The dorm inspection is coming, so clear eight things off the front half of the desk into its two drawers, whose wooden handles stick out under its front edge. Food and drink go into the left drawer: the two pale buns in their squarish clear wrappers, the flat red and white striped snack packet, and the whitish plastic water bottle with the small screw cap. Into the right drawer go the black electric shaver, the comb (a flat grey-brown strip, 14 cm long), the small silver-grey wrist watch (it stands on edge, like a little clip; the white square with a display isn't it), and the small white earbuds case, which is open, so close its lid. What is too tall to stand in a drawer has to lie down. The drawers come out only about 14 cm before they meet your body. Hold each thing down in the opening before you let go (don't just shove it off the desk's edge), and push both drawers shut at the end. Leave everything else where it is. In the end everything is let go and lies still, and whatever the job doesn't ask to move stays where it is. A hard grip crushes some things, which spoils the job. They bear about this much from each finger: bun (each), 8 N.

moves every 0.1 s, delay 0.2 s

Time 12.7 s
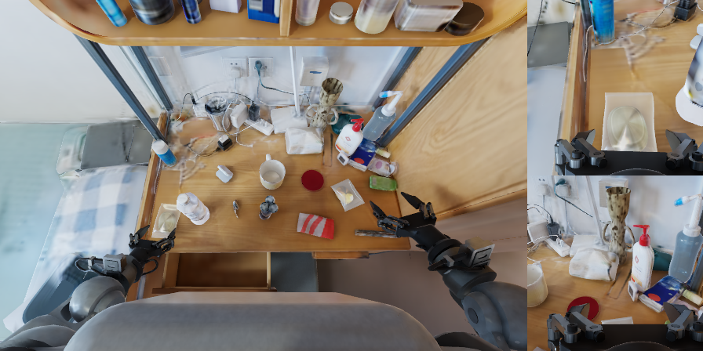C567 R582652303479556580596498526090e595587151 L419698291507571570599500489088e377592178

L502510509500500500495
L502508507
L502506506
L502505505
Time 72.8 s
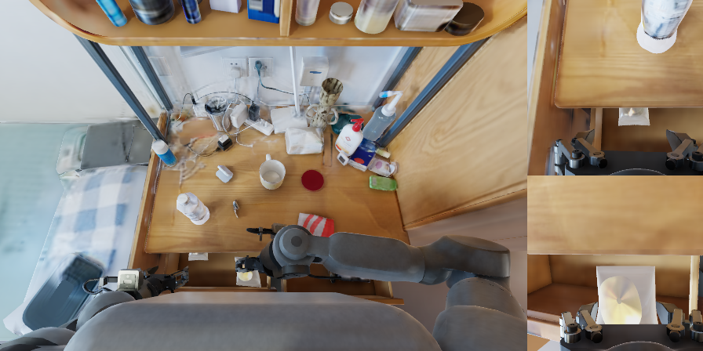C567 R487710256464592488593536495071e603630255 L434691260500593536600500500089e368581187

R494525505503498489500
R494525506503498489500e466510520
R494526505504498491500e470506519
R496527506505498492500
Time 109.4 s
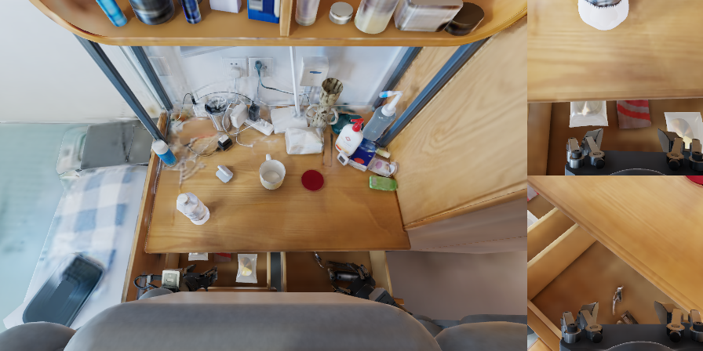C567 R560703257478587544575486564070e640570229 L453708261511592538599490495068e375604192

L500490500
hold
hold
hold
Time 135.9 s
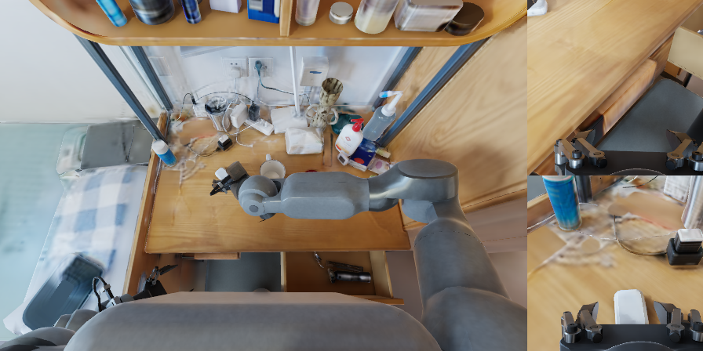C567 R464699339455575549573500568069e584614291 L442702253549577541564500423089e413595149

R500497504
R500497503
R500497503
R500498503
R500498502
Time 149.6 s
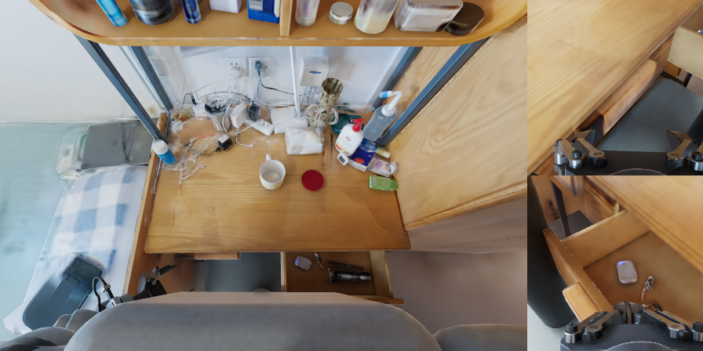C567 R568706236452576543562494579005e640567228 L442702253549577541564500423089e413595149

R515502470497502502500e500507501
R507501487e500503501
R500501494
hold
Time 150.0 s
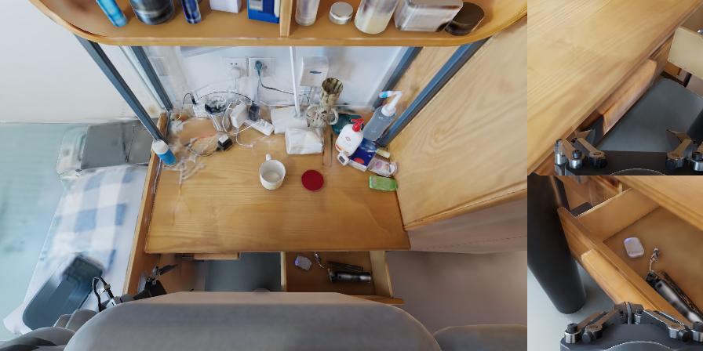C567 R577707222452576543565499576005e640571228 L442702253549577541564500423089e413595149

hold
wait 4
R500515501
R500529503
R498527503
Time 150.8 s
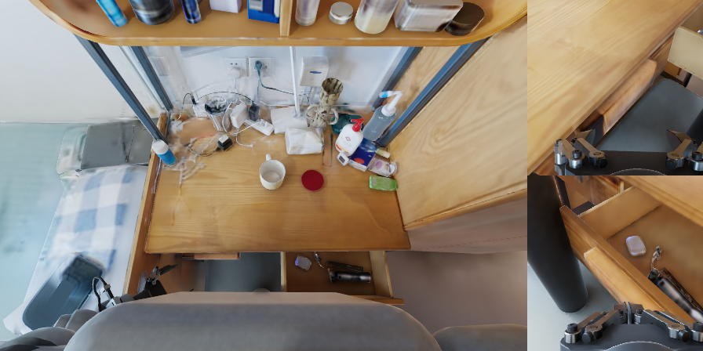C567 R577709221452576543566499575005e639573228 L442702253549577541564500423089e413595149

R497520514
R499519525
R499512537
R500504542
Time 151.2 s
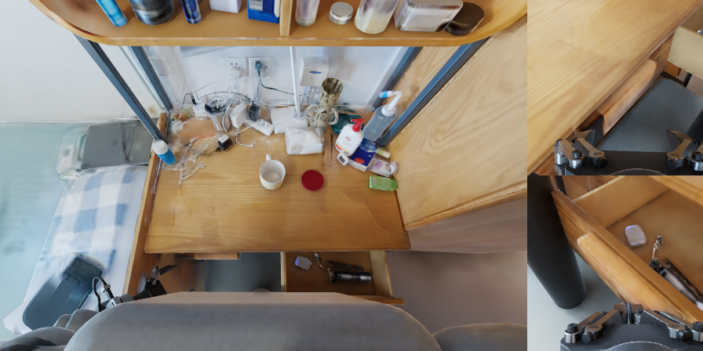C567 R577718224452577542566500575005e639580230 L442702253549577541564500423089e413595149

R501498535
R502498536
R501499536
R501498531
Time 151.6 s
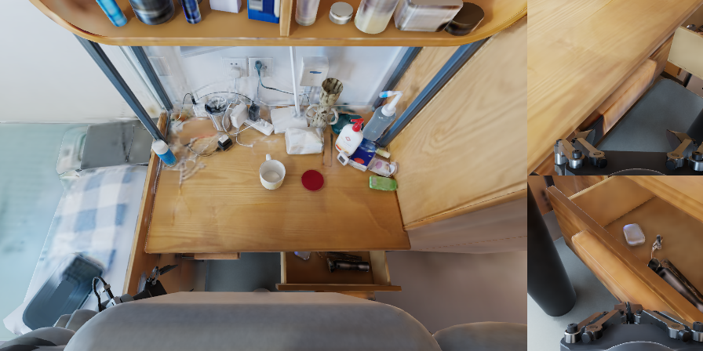C567 R576720235451577542565500576004e639578230 L442702253549577541564500423089e413595149

R502497537
R501498538
R501498531
R501497536
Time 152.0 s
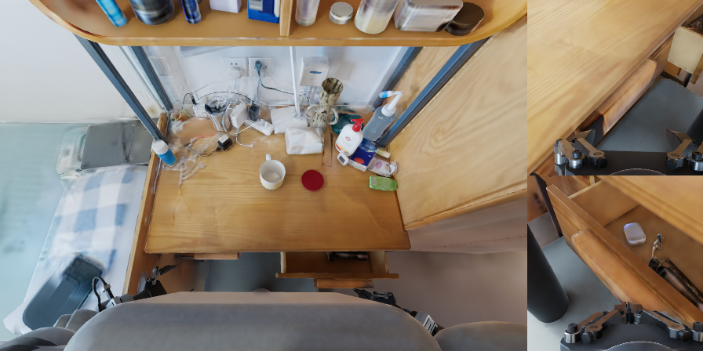C567 R576721245451577541565501576004e639575230 L442702253549577541564500423089e413595149

R501498537
R501497530
R501496532
R501498530
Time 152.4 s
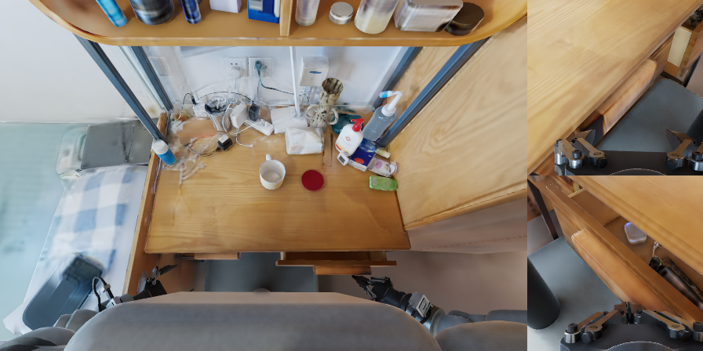C567 R576721257451577542565500576004e639574230 L442702253549577541564500423089e413595149

R501498528
R501497525
R501498520
R501499517
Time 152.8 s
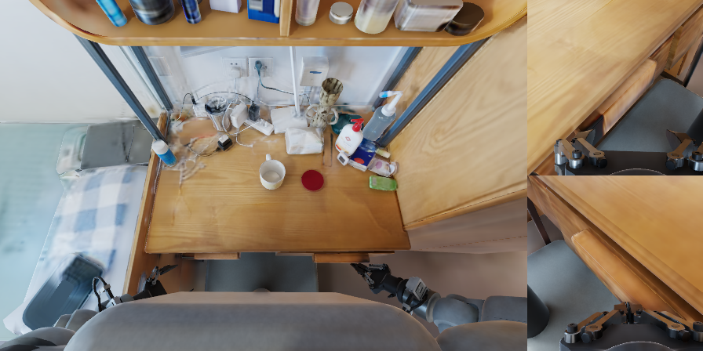C567 R576721264451577542565500576004e639573230 L442702253549577541564500423089e413595149

R501499513
R501498511
R502496499
R502493487
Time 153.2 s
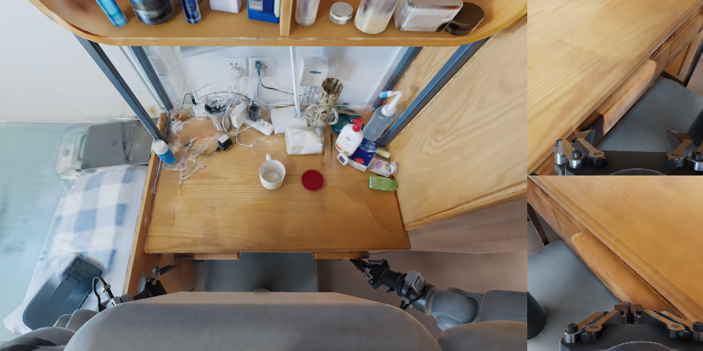C567 R576721267451577541565501576004e639573230 L442702253549577541564500423089e413595149

R507478478500501500540
R511465471498500500540
R516458474499500499540
R517459476500500499540
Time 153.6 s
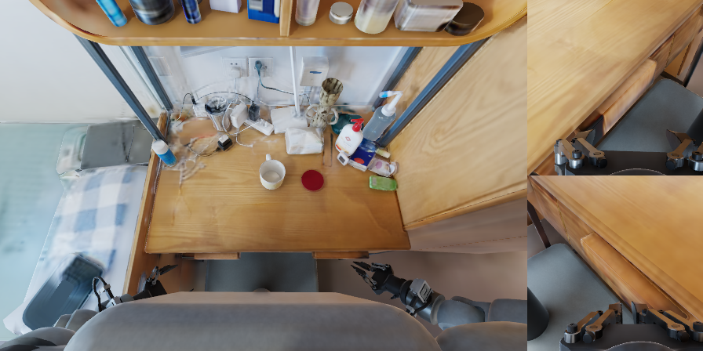C567 R577715262451576543565500576024e640568228 L442702253549577541564500423089e413595149

R511476485500501499540
R507492493499501499531
R500499498499500500516
R500500499499500500505
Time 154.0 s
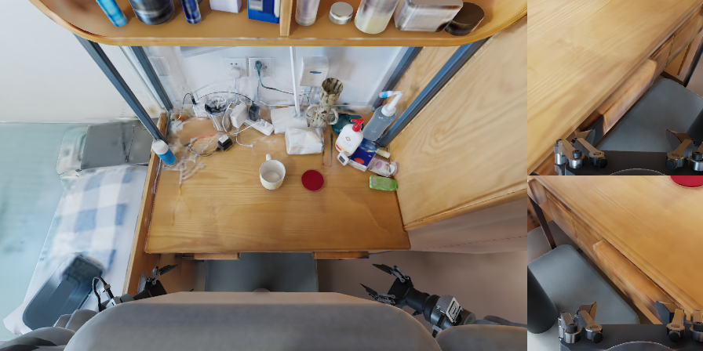C567 R581703255451576543565499576079e639555222 L442702253549577541564500423089e413595149

hold
hold
hold
hold
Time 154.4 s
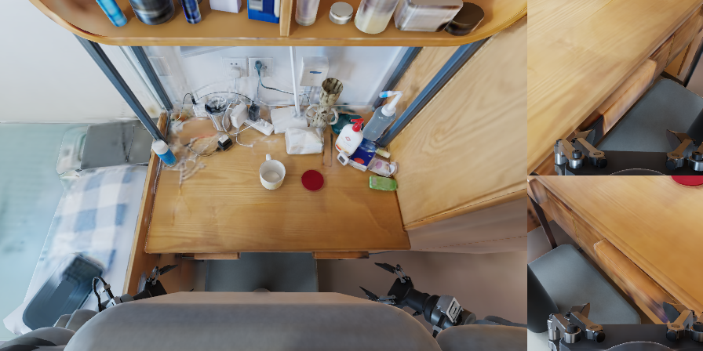C567 R581703255451577542565499576089e639554222 L442702253549577541564500423089e413595149

hold
hold
hold
hold
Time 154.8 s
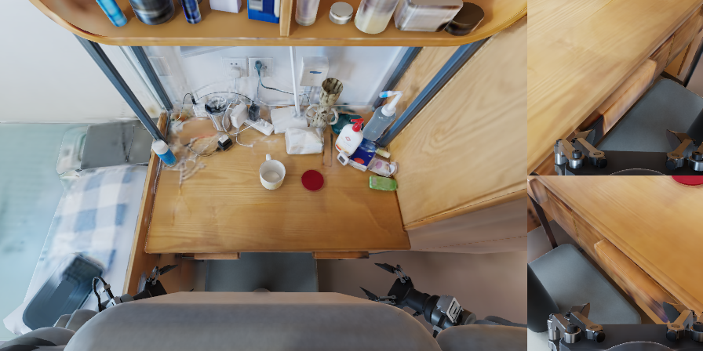C567 R581703255451577542565500576089e639554222 L442702253549577541564500423089e413595149

hold
hold
hold
hold
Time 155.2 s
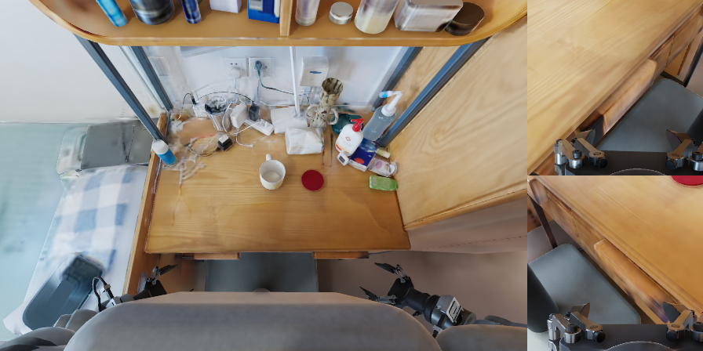C567 R581703255451577542565500576089e639554222 L442702253549577541564500423089e413595149

hold
hold
hold
hold
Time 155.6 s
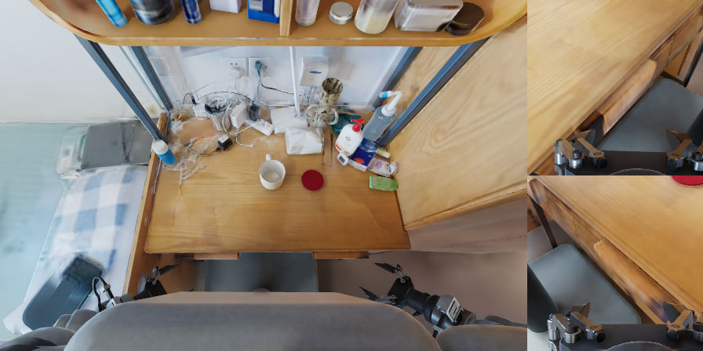C567 R581703255452577542565500576089e639554222 L442702253549577541564500423089e413595149

done
